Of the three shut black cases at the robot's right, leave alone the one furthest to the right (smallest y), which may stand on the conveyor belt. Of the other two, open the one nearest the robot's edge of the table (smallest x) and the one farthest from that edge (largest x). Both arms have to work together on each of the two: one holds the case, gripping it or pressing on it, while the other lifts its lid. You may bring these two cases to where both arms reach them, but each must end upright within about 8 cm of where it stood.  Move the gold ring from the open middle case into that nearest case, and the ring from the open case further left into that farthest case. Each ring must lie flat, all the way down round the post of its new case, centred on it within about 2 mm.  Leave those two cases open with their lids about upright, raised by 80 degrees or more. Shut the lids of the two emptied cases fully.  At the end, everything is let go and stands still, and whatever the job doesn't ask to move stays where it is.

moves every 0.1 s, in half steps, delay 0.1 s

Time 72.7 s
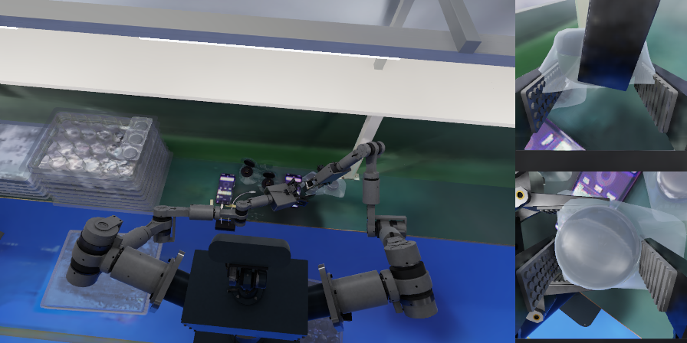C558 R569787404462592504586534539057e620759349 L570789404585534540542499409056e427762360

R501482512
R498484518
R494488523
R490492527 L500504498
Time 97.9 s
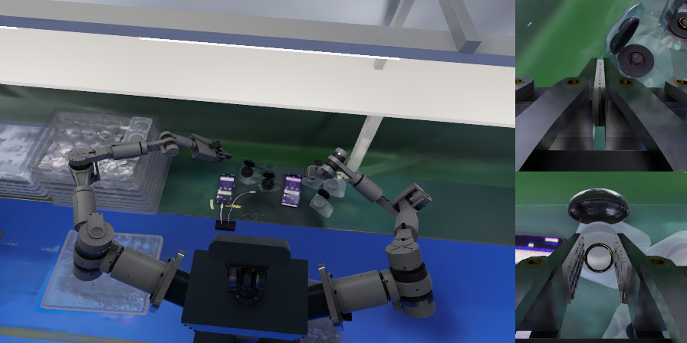C558 R577799428504588546600500491023e637741358 L483788444566571524533501406000e370711385

R498506502 L502506500
hold
hold
hold
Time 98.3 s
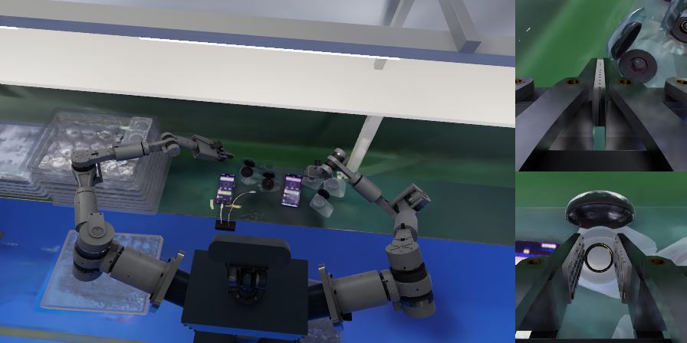C558 R577801430504589546600500491023e637742358 L485789445568570524533501406000e371713385

hold
hold
hold
hold
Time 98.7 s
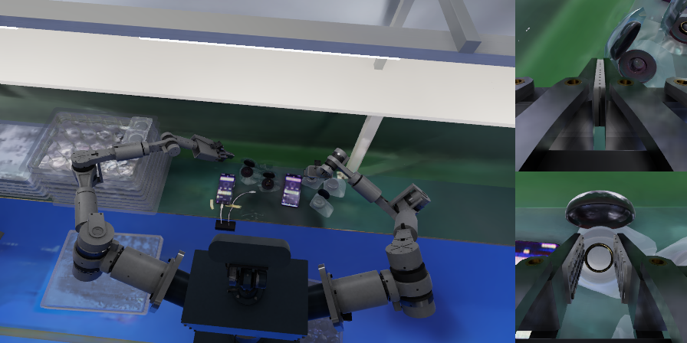C558 R577801430504588546600500491023e637742358 L485789445568570524533501406000e372714385

R502510502 L517504515
R502518504 L535508529
R502520502 L568512538
R500516500 L586518547
R500516500 L587516507
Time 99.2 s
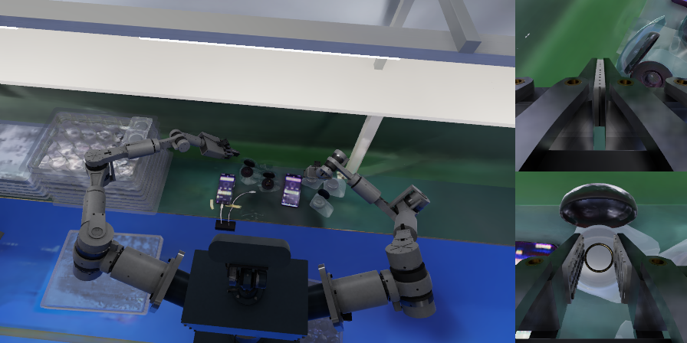C558 R577805430504588546600500491023e637743357 L496793453567570524533501406000e382717388

R500514500 L572514470
R502508498 L527512445
L489506439
L475518448e456520482
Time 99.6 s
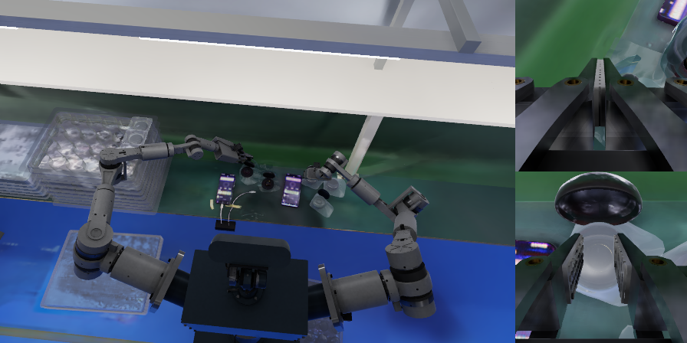C558 R577806430504588547600500491023e637744356 L506793445568569524533500406000e389718390

L480532454e468536477
L487534467
L494528482
L497524492
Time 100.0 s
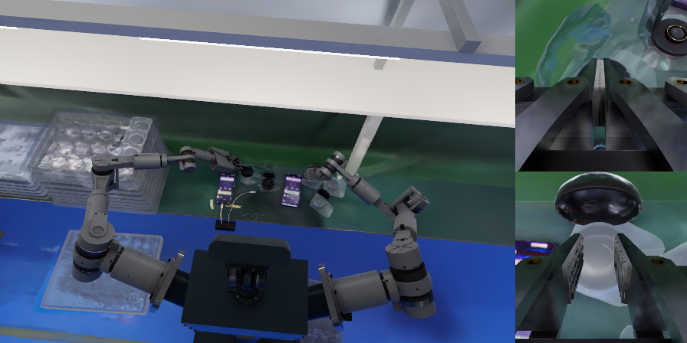C558 R577806430504588547600500491023e637744356 L501800437567570523533500405000e382723387

L497524494
L498514496
L498506498
hold
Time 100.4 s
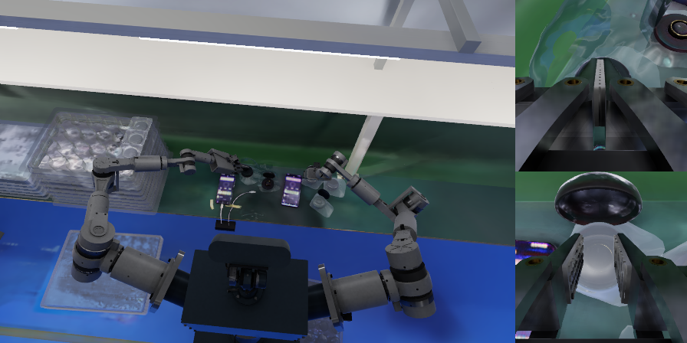C558 R577806430504588547600500491023e637744356 L502801437568569524533501405000e381724386

hold
R498500500500502500514 L492476495
R500500500500502500513 L483452493
R498498500500500500510 L460432481497500510500
L443422467494500523500
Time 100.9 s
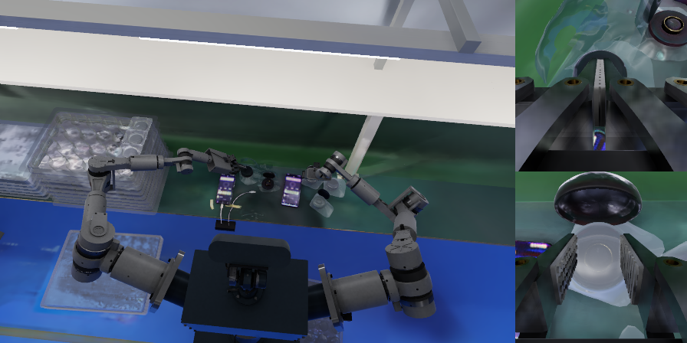C558 R577806430504588547600500491034e637744357 L496796434564573522533500406000e378718386

R499474490 L438416457492502527500
R498450478 L434414458490500527500
R468438473 L447432468494500521500
R441436467498502500500 L470452482497500514500e494468503
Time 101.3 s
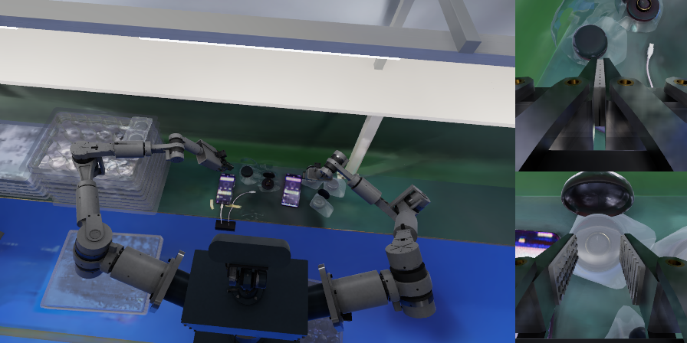C558 R576799425506589545599499490034e633742359 L484778425550585517532500405000e373704388

R399454471492502503500 L487472491499500506500e498490500
R374478479490502503500 L500492498
R364488478492502503500
R366488477492502503500e365500512
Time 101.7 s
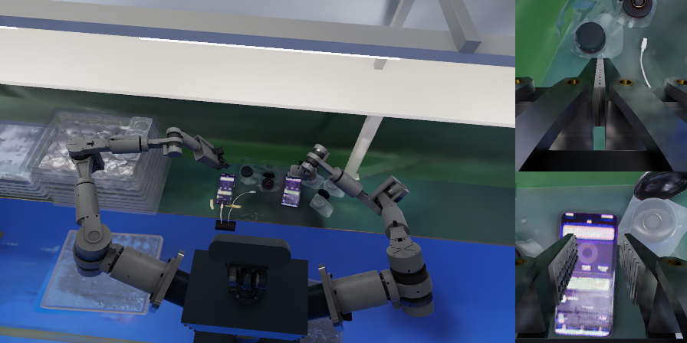C558 R556793421505591541599500488034e617740365 L482776424547587517533500405000e373701389

R372488477490502501500e368496503
R375492475490502503500
R410492484494500503500
R443494489496500500500
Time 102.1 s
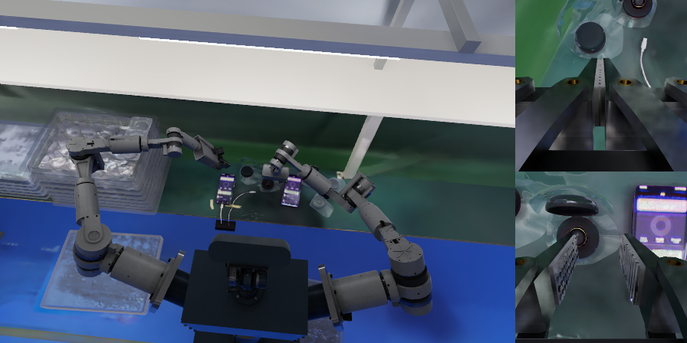C558 R529791415504594534599500487034e592739366 L482776424547587517533501405000e373701389

R473496494
R490496497
hold
hold
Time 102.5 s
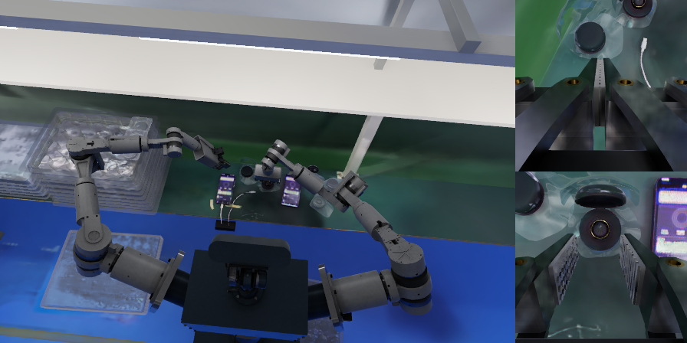C558 R525791415504594534599500486034e587738366 L482776424547587517533501405000e373701389

R503516508
R504532518500504500500
R506544522
R508552523498506500500
R506550522
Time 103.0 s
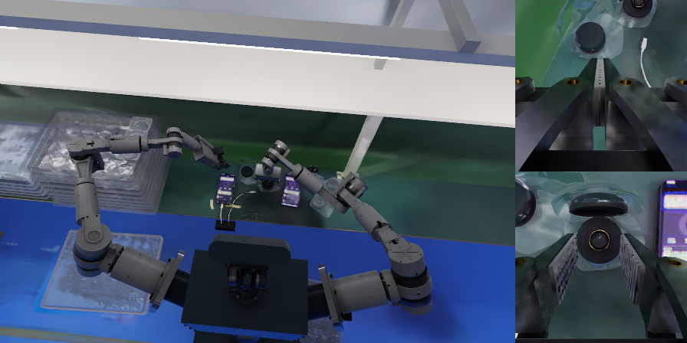C558 R526797419505594534599501483034e587739365 L482776424547587517533501405000e373701389

R504544518
R503532512e506496503
R503524508e506492505
R505512506502500498495
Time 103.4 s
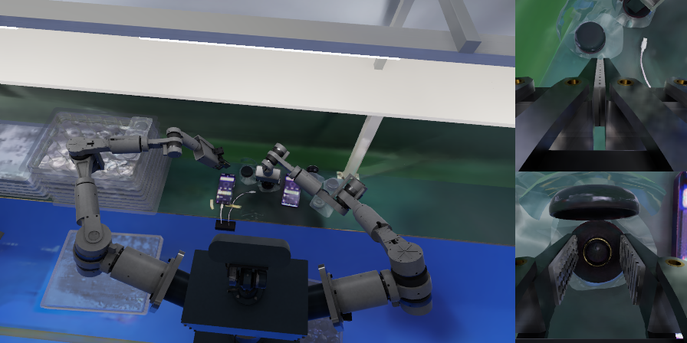C558 R527806422505594533598501482034e587740364 L482776424547587517533501405000e373701389

R502504502500500498495
R500500500500500500495
R500500500500500500493
R500500500500500500495
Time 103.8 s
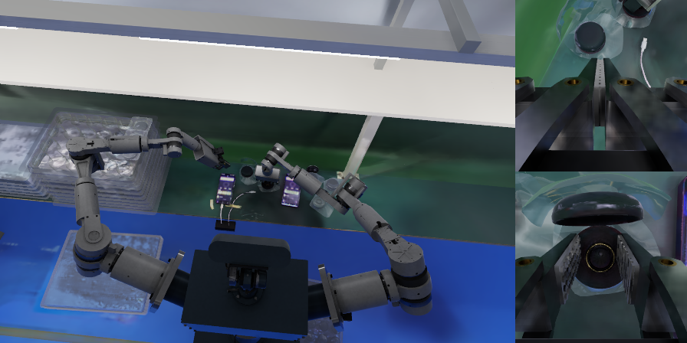C558 R526806423505594534598501482028e587739365 L482776424547587517533500405000e373701389

R500500500500500500493
R502500500500500500493
R500500500500500500495
R500500500500500500493
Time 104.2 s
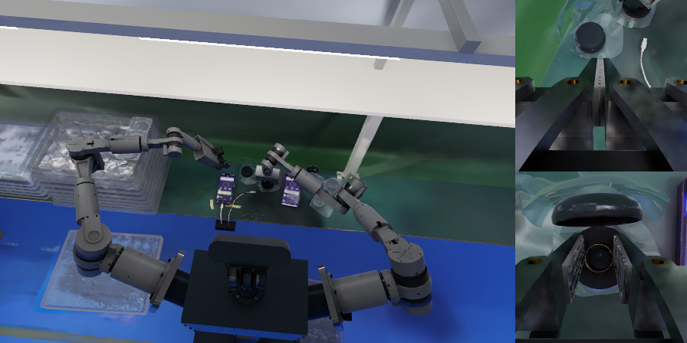C558 R526806423505594534598501482024e587739365 L482776424547587517533500405000e373701389

R500500500500500500507
R500488500
R500474500
R499460494
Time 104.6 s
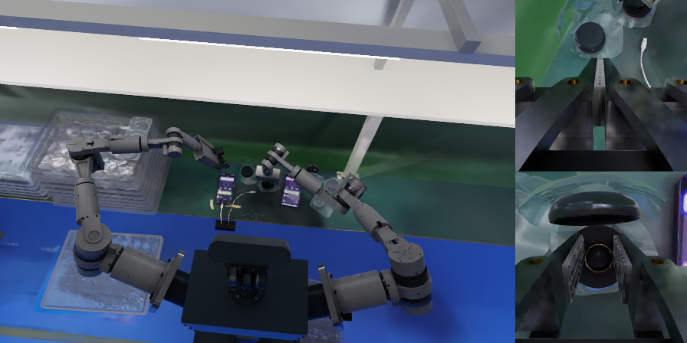C558 R527805423506594533598500482024e587739365 L482776424547587517533500405000e373701389

R497450488
R518444476500504500500
R541436464502510500500
R575462459502518502500
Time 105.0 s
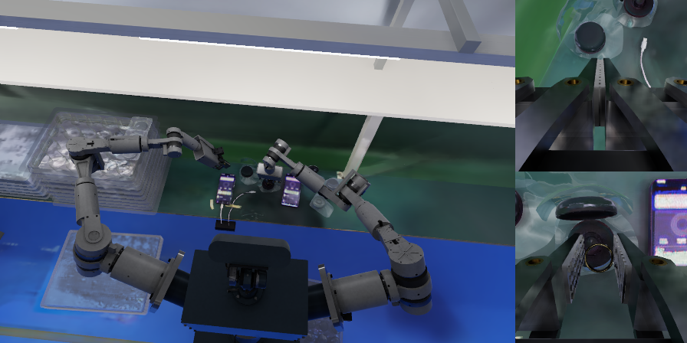C558 R530795418507594533598499480024e590737366 L482776424547587517533500405000e373701389

R599488455500522502500
R612502454500524498500
R607500455500524500500
R605500455500524500500 L518508504502502496500
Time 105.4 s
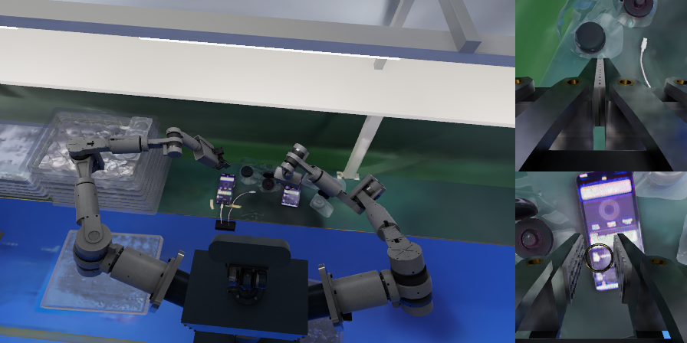C558 R553791407513594531592500462024e606742364 L482776424547587517533500405000e374702389

R608500453500526500500 L539516509503504492500
R603504457500524500500 L565530514503506486500
R601508461500524500500 L582538519504508482500
R577526481500516500500 L586544519504508482500e544568500
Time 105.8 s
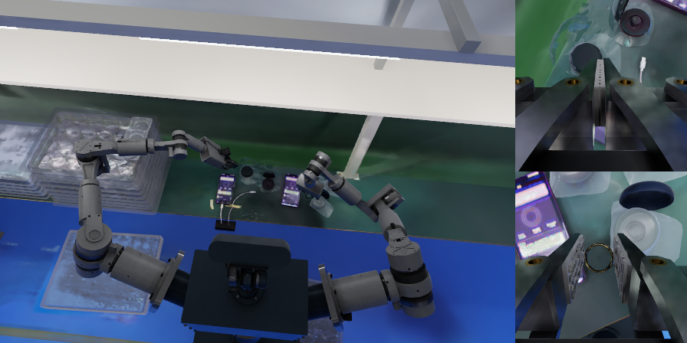C558 R573792399518594529585501447024e619747360 L492779427555582517529500404000e377706389

R554544499500508500500 L588544519504510480500e548570498
R533550509 L571536512503508484500
R519548514 L547528508503504490500
R509526507 L526514504501502494500
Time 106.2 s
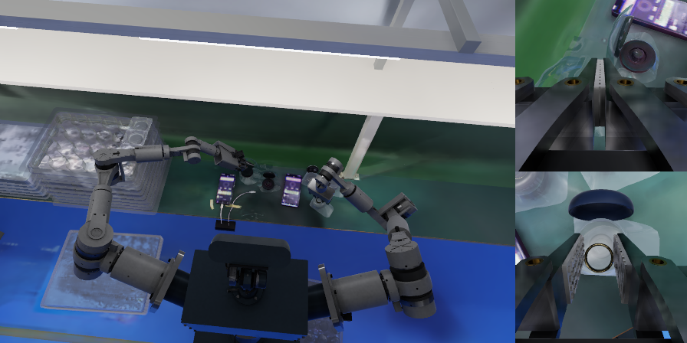C558 R583800399519594528581501442024e629750354 L508787431566573516523501403000e386717390

R504506500 L506506499
hold
hold
hold
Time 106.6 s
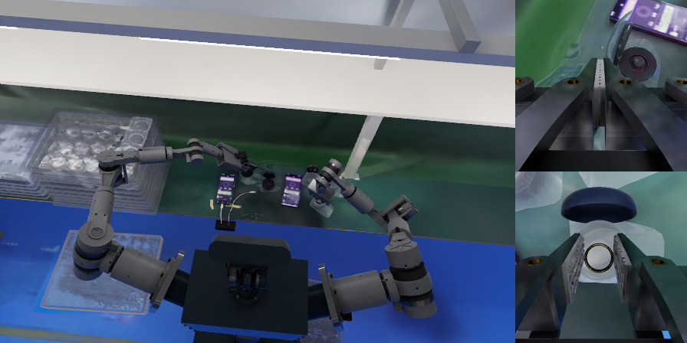C558 R583803399519594527581501441024e630752353 L510789431567572516522501402000e389720390

R502512504 L517506513
R505522506 L532514525
R504524504 L558524525
R502522500 L578526525
R502512498 L571518490
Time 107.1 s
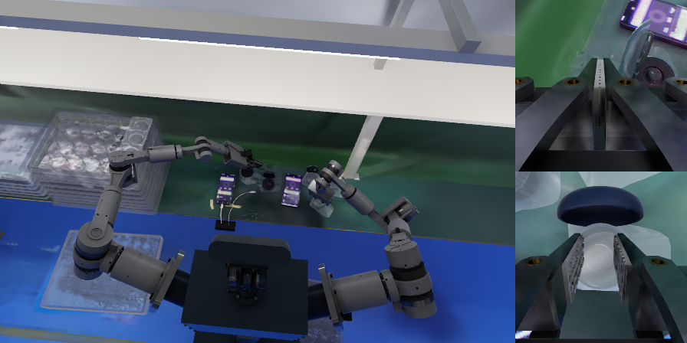C558 R584806400519594528581501441024e631752352 L518793436567572516523500403000e397721391

L555510461
Re509486509 L523510446
Re509484511 L501510438
L491522447
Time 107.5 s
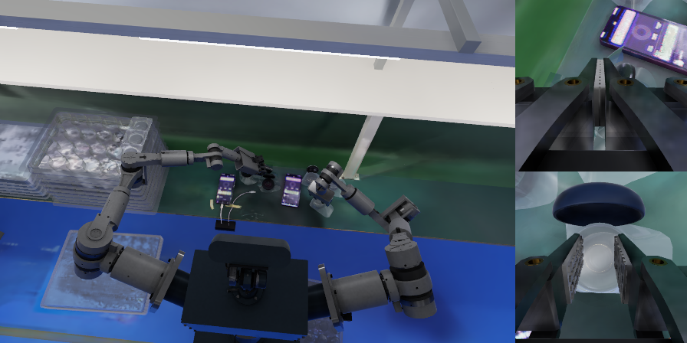C558 R584807400519594528581501441024e632752352 L528794429568572516523500403000e404724390

L491534463e484540481
L496530474e492534483
L497526486
L499522492
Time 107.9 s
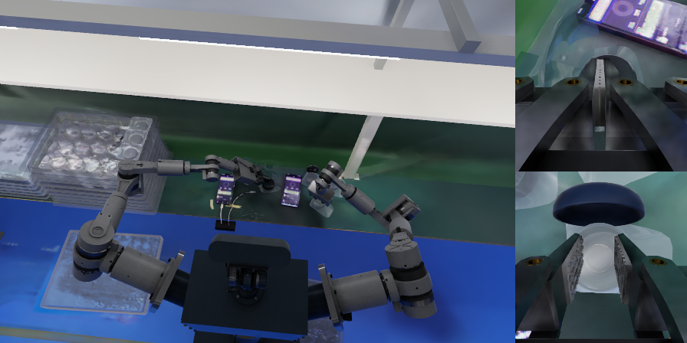C558 R584807401519594528581501441024e632751353 L526801422567572516523501403000e401730387

Re507488509 L499522494
Re507488509 L498514496
L498506498
L498504498
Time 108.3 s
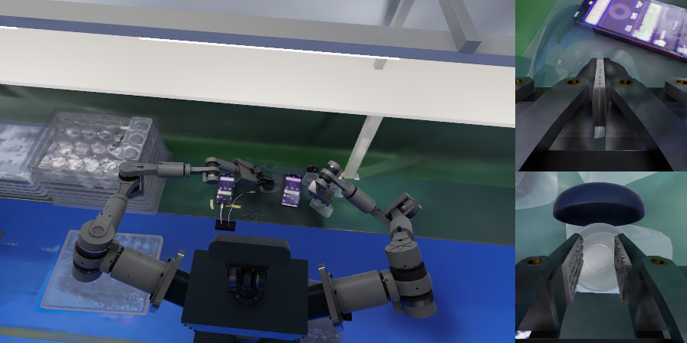C558 R584807401519594528581501442024e633749354 L527801421569571516522501403000e401732387

L500504498
L500504498
L498504498
L498504498
L498504498
R500500500500500500514 L492480497
R500498500500500500512 L484456495
R500498500500500500510 L461432493500500500540
L447412491500500500540
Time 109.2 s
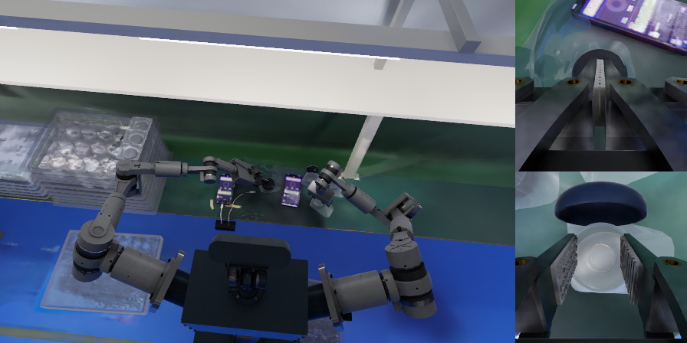C558 R584807401519594528581501442034e633749354 L522796419567572515522500402007e395728387

R496478496 L437406491500498500540
R491460491e496476522 L433406490500498500540
R486434495502498500539e489464535 L447428493502500500530
R486414501502496500539 L466452497502500500519e465484493
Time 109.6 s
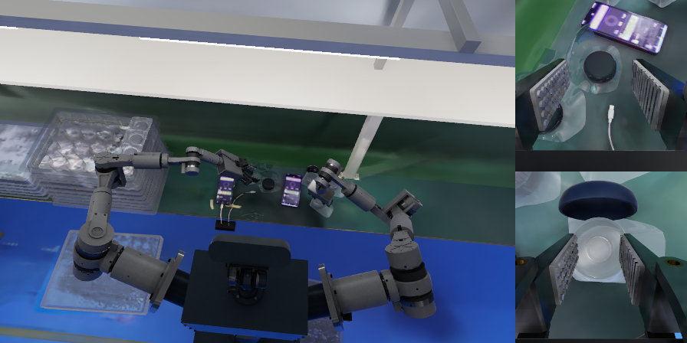C558 R583800398520594527582500442044e631745358 L510777417567572516523501403063e384720388

R483414534502492500529 L482476498500500500506e484500495
R483424564504488498510 L498492500
R489442555504490500500
R493458541502492500500
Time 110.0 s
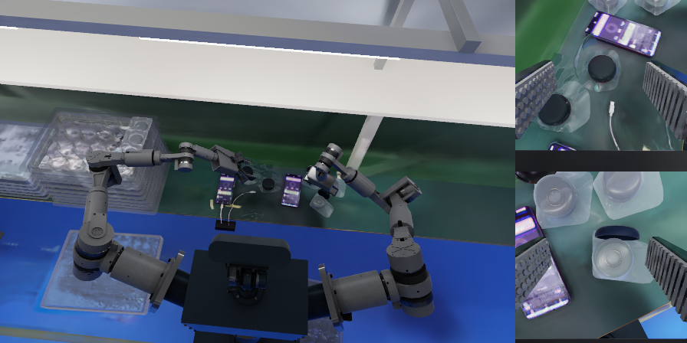C558 R580785406518594530585500447072e628737365 L508773416567572516522501403068e381718388

R498480518
R498494504
hold
hold
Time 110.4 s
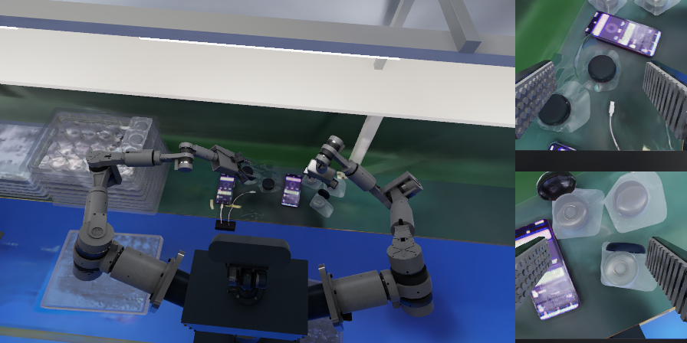C558 R580781410518594531586500449072e628733367 L508773416567572516522501403068e381718388

hold
hold
hold
hold
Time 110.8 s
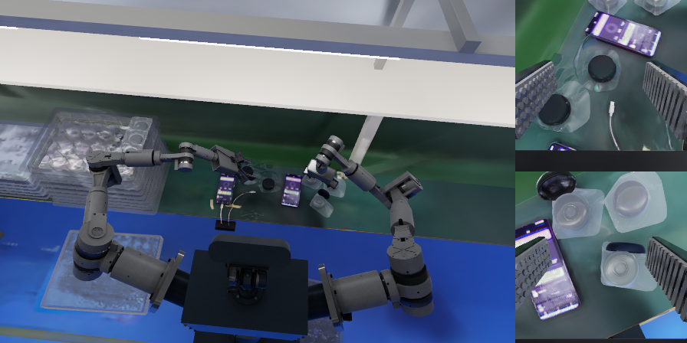C558 R580781410518594531586500449072e628733367 L508773416567572516522501403068e381718388

hold
hold
hold
hold
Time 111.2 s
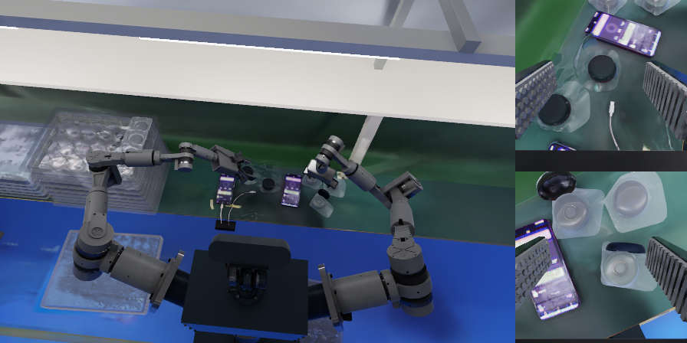C558 R580781410518594531586500449072e628733367 L508773416567572516522501403068e381718388

hold
hold
hold
hold
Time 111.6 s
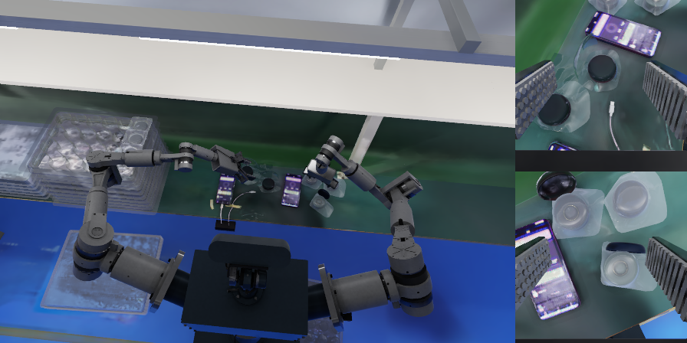C558 R580781410518594531586500449072e628733367 L508773416567572516522501403068e381718388

done
